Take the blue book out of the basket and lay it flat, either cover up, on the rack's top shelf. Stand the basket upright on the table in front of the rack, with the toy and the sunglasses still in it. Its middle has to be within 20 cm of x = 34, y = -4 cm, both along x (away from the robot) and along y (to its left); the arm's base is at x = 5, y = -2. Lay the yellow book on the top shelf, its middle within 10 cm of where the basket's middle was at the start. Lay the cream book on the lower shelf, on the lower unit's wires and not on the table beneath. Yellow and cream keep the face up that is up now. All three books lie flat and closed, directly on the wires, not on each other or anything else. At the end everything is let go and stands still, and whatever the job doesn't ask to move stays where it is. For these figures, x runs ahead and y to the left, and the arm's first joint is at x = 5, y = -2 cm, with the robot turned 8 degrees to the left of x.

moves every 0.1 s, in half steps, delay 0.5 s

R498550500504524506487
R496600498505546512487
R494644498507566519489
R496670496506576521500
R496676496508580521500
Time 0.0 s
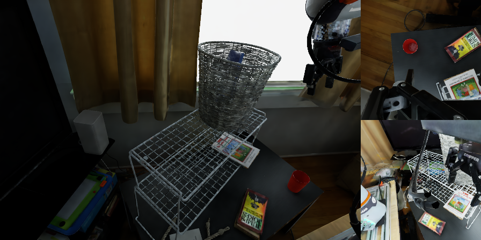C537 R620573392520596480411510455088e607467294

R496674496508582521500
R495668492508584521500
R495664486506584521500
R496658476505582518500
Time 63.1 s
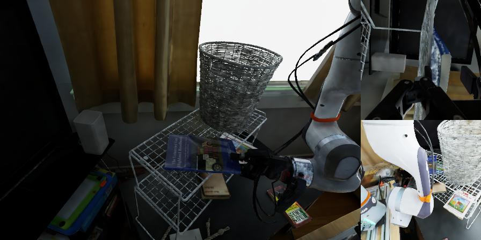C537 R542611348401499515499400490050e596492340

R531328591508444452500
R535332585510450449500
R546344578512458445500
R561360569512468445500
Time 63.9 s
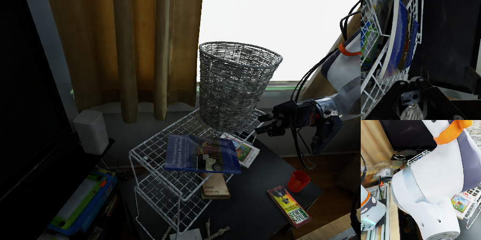C537 R562581367406525478479404479055e607472310

R586384575525492438500
R575390594525496436500
R566398608525498434500
R544418632523504432500
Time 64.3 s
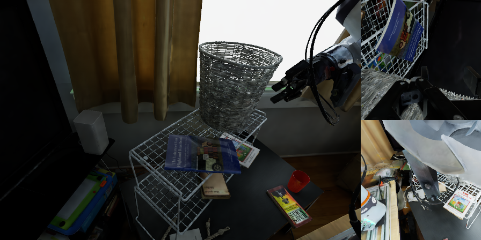C537 R572562376419549469461414467055e611468296

R526436653522508429500
R504462675520512429500
R489482692519516431500
R478494701517518433500
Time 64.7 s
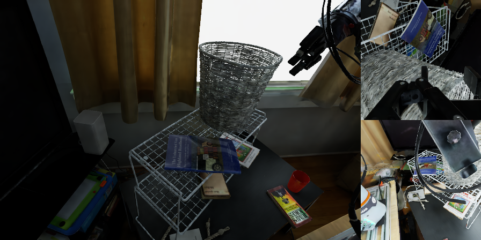C537 R583546388438574474441434454055e612467292

R474500707517520435500
R486498657514516451500
R498494606511512467500
R511490561508510481500
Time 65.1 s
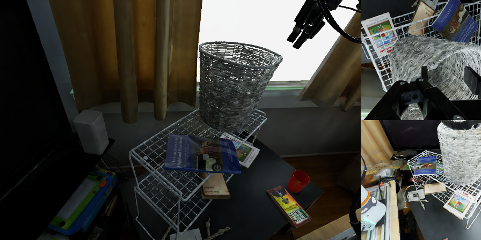C537 R584536407463592485423461449055e607469299

R522480532507508489500
R523476518507508492500
R521476512505508492500
R515482507502506494500
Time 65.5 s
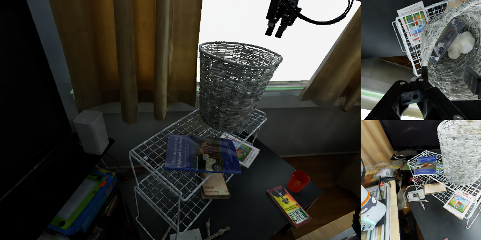C537 R578539429485598491414482452055e598474314

R506492500
hold
R498504498
R496506498
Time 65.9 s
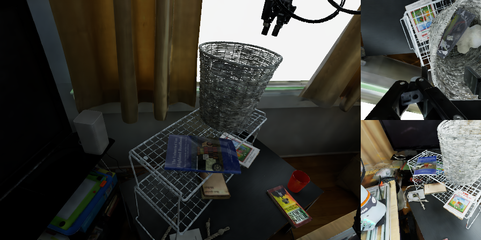C537 R580537433488599493413486453055e596476318

R498506498
R498504500
R500504500
hold
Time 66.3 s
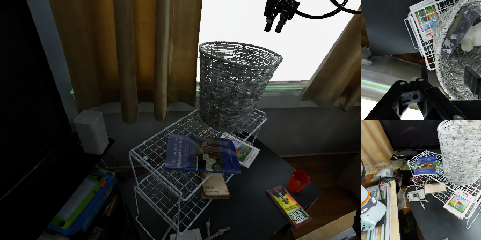C537 R581536433490599494412488455055e597476318

hold
hold
hold
R500526496
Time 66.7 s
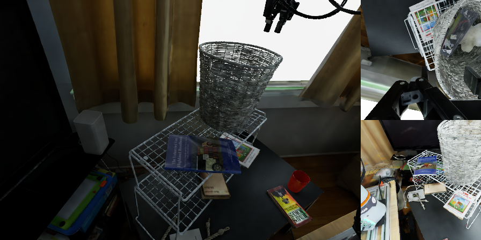C537 R581536433490599494412488455055e596476319

R503550492
R501570490
R501578490
R499576490
R497568490
R495564490
R495560490506498502500
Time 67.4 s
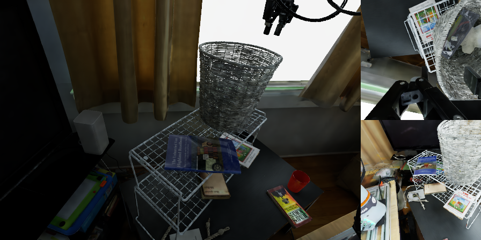C537 R581541433490599493411488455055e596476319

R495540492506496502460
R497522492506496502460
R496504494506496502460
R498496494506496502460
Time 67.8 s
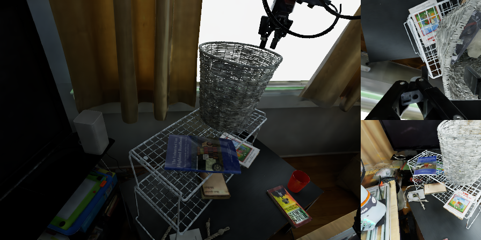C537 R581552432491599492411488456055e596476319

R498494494506496502466
R498494494504496502475
R500496494504496502484
R502498496502498502489
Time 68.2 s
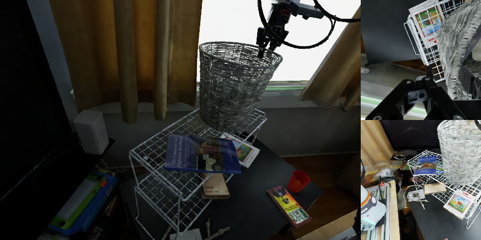C537 R580558432491599492411488456033e595476318

R502500496502498500489
R502502498500498500489
hold
hold
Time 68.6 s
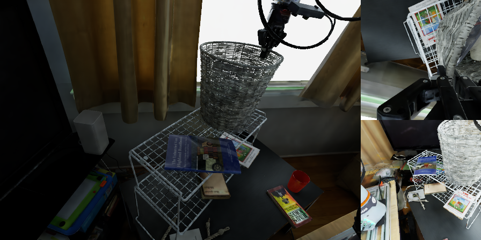C537 R580557432490599493411488455010e596475317

hold
hold
R502478498
R502452496
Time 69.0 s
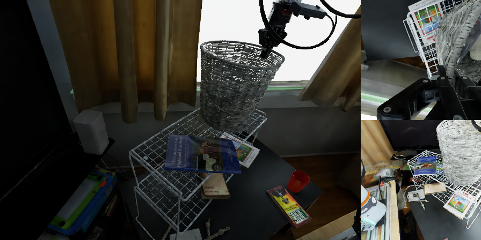C537 R580557431490599494412488455010e596475316

R507430489
R509410485
R530410452
R548418422
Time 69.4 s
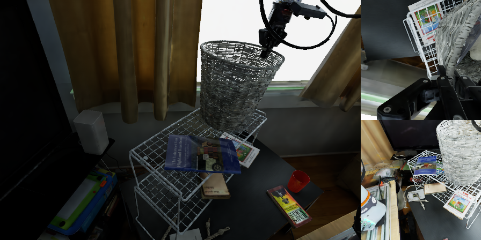C537 R580557431489599494412488454010e597475316

R565438389
R573458361500504506490
R576472348499504508490
R575478341501504508490
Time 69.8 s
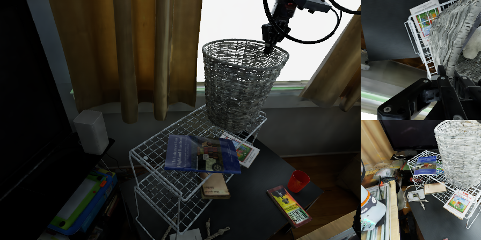C537 R582550429491599494412490453010e599473312

R569484343501504508490
R562488344503502508490
R556492346505502508490
R552494346505502508490
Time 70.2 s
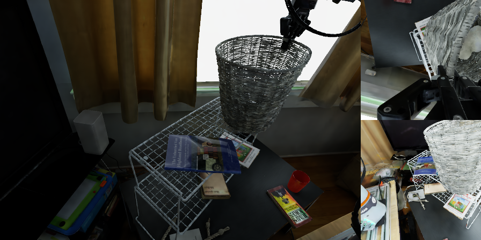C537 R594545414494600493412491453010e605469299

R550512349505504508490
R550528355505504508490
R541566389505504508490
R532594424505504508490
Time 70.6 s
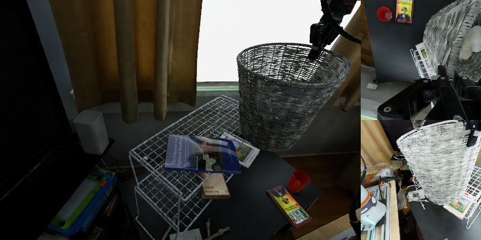C537 R606545393494599492412491453010e614468279

R523620468505504508490
R519634493505504508490
R519636510503504508490
R525636518502506506490
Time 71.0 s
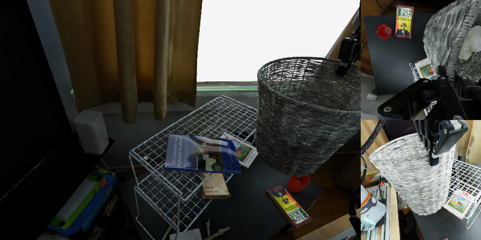C537 R615551372494599491412491453010e620471260

R530630522502506506490
R536628527500508504490
R540626529500508504490
R544624530500508502490
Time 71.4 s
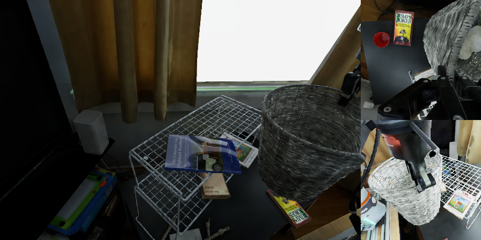C537 R618572366492600494413490452010e621472255

R544626532500508504490
R539628533498510504490
R532588533498510504490
R528550532498510500490
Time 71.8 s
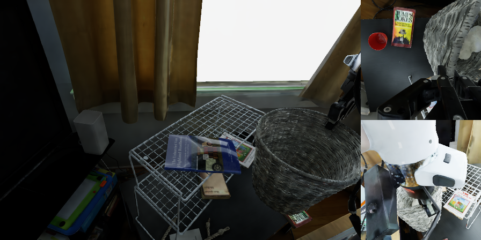C537 R621593366491599494413490451010e620470266

R521514534500510500490
R515492537502512502490
R513480539504512504490
R513480537504512504490
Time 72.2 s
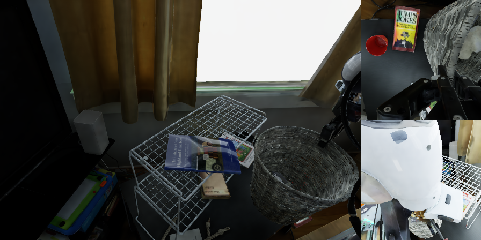C537 R625612366490599494414488451010e617468282

R512484529502510504490
R507490517500506502490
R502498504
R498502496
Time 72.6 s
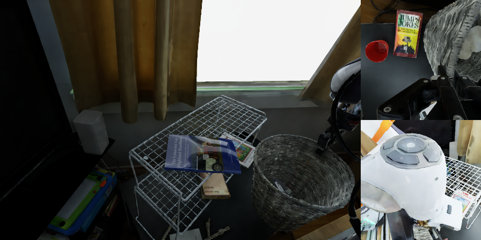C537 R626616367492599493413489451010e615468290

R496504494
R498502494
hold
hold
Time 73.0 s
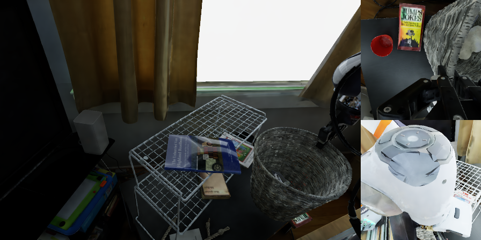C537 R628614371490599496412489454010e615468291

hold
hold
R498530500498500504490
R498560500498500506490
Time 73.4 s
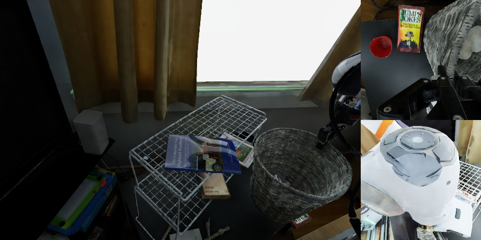C537 R628614370490599494412489454010e615468292

R498588500495500510490
R508606503494498506490
R518610505492496503490
R523608508492494503490
R521606508492494503490
R520604506489494507490
